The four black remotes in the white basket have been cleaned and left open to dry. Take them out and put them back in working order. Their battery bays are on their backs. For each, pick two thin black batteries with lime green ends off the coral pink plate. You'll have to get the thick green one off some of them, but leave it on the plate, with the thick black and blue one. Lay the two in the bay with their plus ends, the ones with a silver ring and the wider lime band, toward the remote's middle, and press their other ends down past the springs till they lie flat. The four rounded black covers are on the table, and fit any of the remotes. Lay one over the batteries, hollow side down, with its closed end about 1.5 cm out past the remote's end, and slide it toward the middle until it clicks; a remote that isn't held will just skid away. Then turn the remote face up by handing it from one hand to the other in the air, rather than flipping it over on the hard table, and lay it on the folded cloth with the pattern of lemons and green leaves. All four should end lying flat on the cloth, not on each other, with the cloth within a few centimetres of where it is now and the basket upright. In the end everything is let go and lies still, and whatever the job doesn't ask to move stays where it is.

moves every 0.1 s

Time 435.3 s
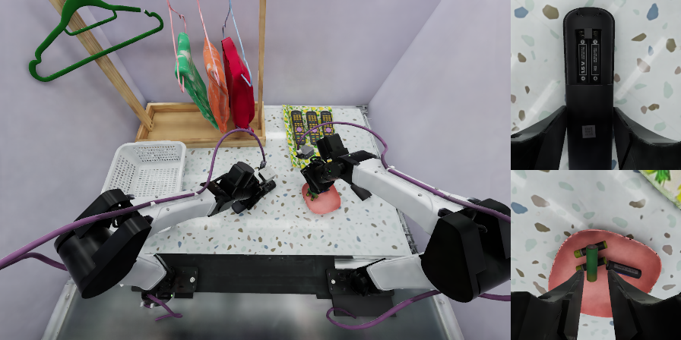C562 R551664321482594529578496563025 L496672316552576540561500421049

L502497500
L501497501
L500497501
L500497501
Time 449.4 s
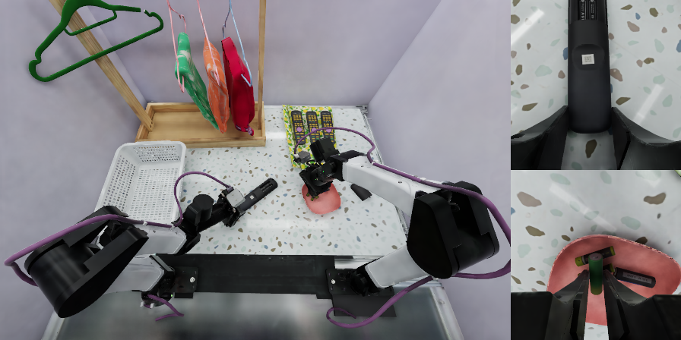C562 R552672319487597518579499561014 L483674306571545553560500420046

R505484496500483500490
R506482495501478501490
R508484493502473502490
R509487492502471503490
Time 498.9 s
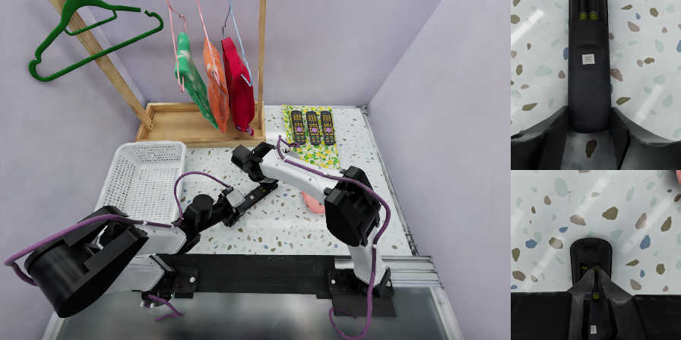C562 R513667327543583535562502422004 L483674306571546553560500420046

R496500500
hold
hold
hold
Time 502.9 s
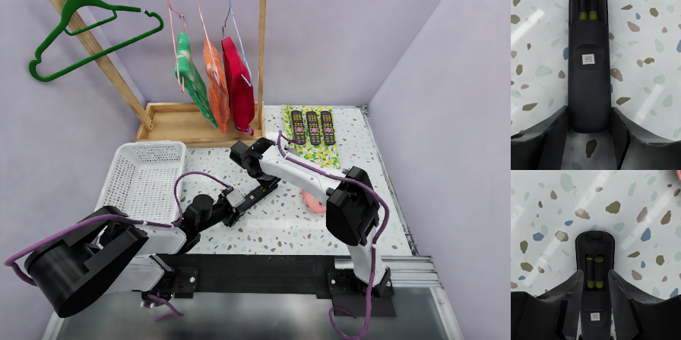C562 R511664327541585534562501422026 L483674306571546553560500420046

R501505502500500497500
R500502502
R500500502
R500498501
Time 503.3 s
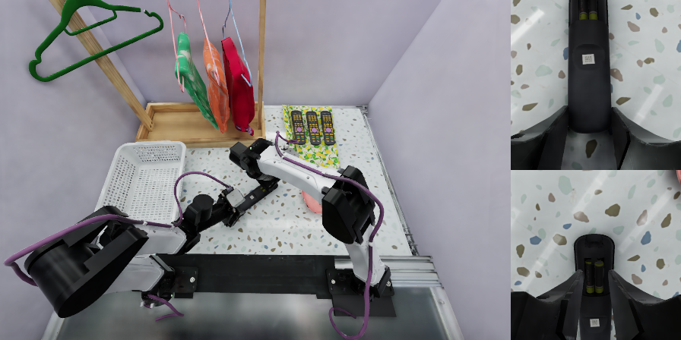C562 R512665327543584533562499422026 L483674306571546553560500420046

hold
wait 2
R501499500
R504499499
R503500500502500502480
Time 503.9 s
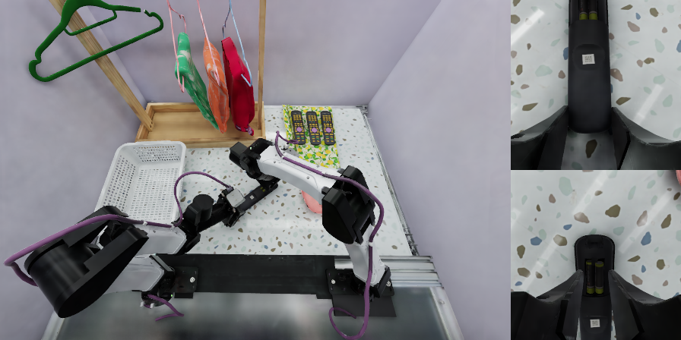C562 R512665327544584534562499421023 L483674306571546553560500420046

R502502500503500503480
R502504500503500503487
R501501501503500503500
R499496503503500503500
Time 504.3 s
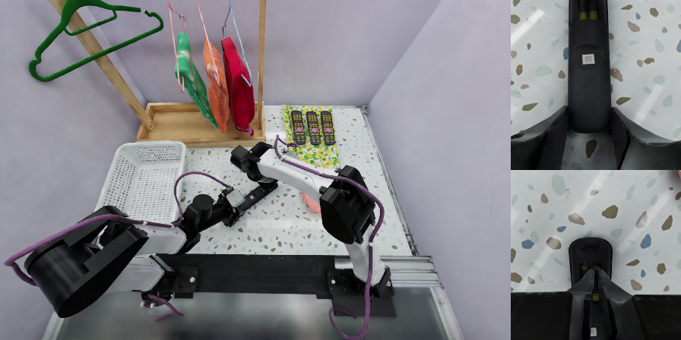C562 R513668327544583533562499421003 L483674306571546553560500420046

R499494502503500503500
R500494502502500503500
R500494502502500503500
R500494502502500503500
R500494502502500503500
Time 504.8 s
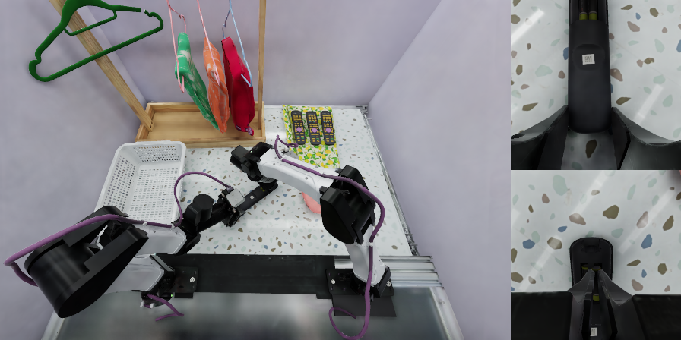C562 R513668327544583534562500421003 L483674306571546553560500420046

R500494502502500503500
R501494501
R501497500
hold
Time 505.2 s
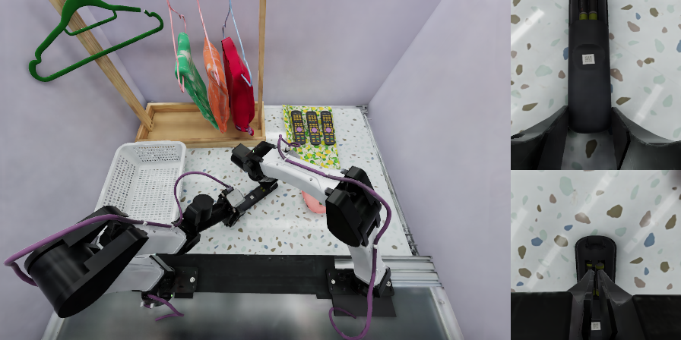C562 R512666327541584536562504421003 L483674306571546553560500420046

R501502498
R501503498
R501502498
R501502499
R501502499
R501502499
R500502499
R500502498
R502502498500500500500
R503503497501500501500
R503502498
R499497501502500502500
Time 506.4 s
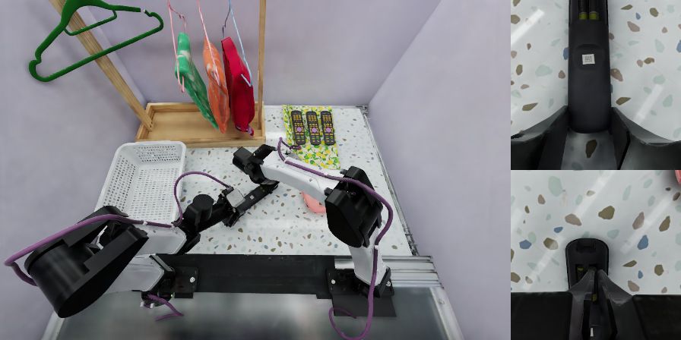C562 R514668326542584535562502421003 L483674306571546553560500420046

R497495503502500503500
R497496503
R497496503
R497495502
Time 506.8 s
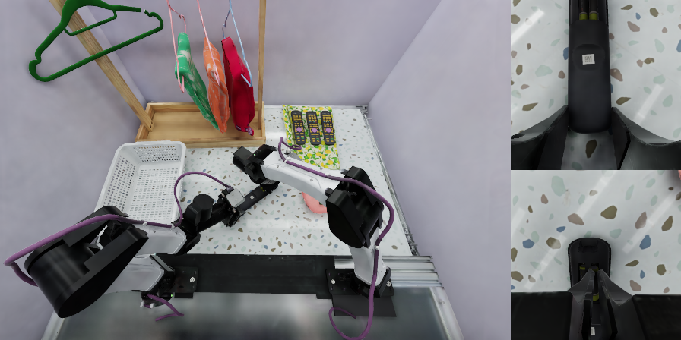C562 R513668326541584536562503422003 L483674306571546553560500420046

R497496501
R498497500
hold
hold
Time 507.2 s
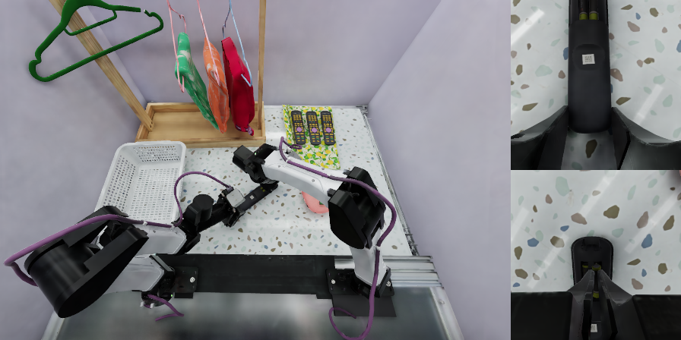C562 R513667327541584537562504422003 L483674306571546553560500420046

hold
R500503500
R501506499499500499500
R501507499
R501509498498500498500
R502513497497500497500
R503517495496500497500
R503524491493500497500
R504531488491501496500
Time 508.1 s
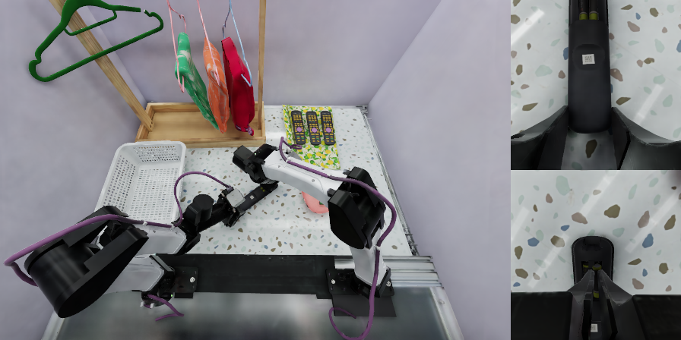C562 R513667326540584536562504422003 L483674306571546553560500420046

R504537484489501496500
R505541482488501496500
R505543479486501496500
R506550475484501496500
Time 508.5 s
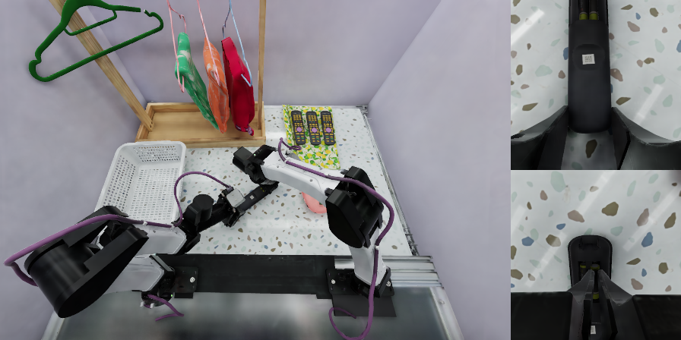C562 R513669326540585535562503422003 L483674306571546553560500420046

R507556472482501495500
R508562468480502495500
R508560469480502495500
R508557469481502495500
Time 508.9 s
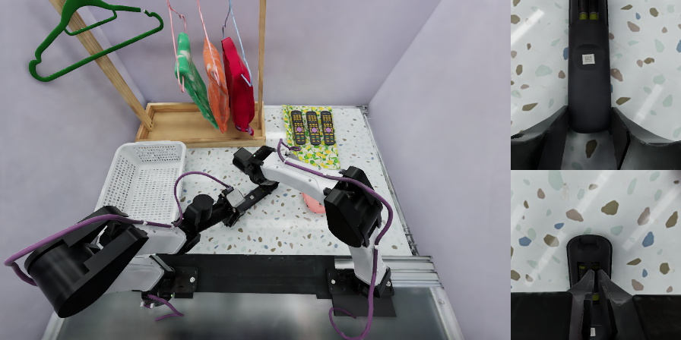C562 R512670326540585535562503421003 L483674306571546553560500420046

R508557469481502495500
R508557469481501495500
R508557470481502495500
R509557470481502495500
R507543478486501495500
R506528487491501496500
R505514495496500496500
R504500503501500496500
R500490504501500497523
R496479506500500497523
R496481506501500497517
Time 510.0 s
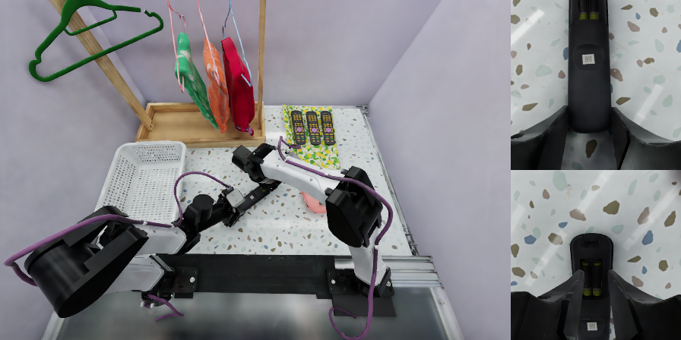C562 R511666327539585535562504421025 L483674306571546553560500420046

R498488505500500497500
R506503499498500494500
R507506498498500494500
R505506500499500495500
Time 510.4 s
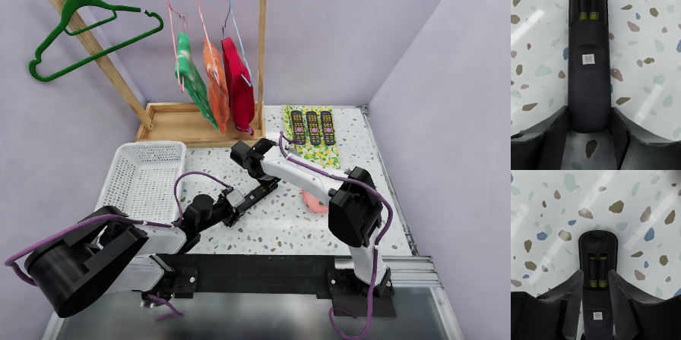C562 R511663327539585535562504422026 L483674306571546553560500420046

R504506501499500496500
R504506502500501496500
R502506502500501497500
R501504501
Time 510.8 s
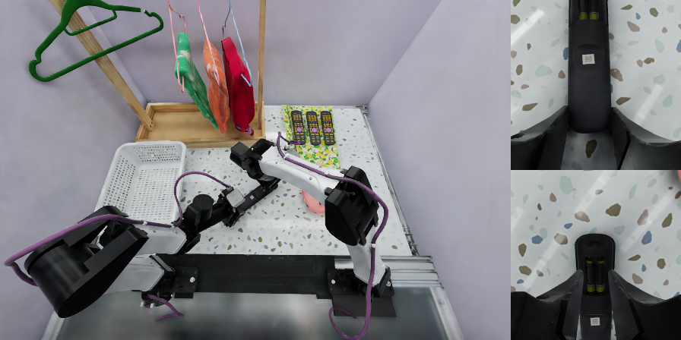C562 R512665327542584534562501422026 L483674306571546553560500420046

hold
hold
hold
hold
hold
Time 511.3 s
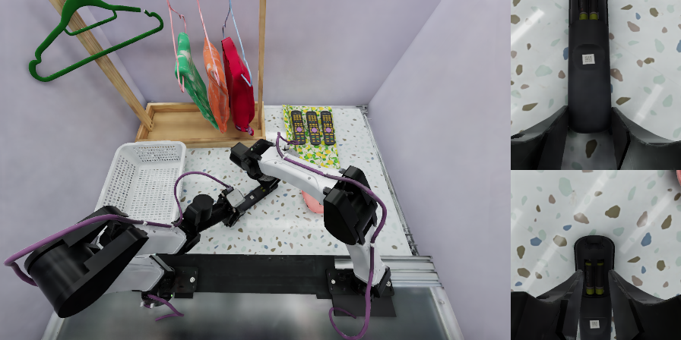C562 R512665327543583534562500421026 L483674306571546553560500420046

hold
hold
hold
hold
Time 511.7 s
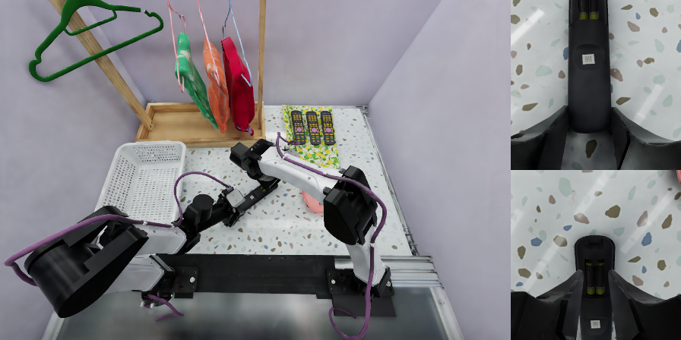C562 R512665327543583534561501421026 L483674306571546553560500420046

R507491500500495500500
R515484500499491500500
R530483499499485500500
R540483499498480501500
R539486503499480502500
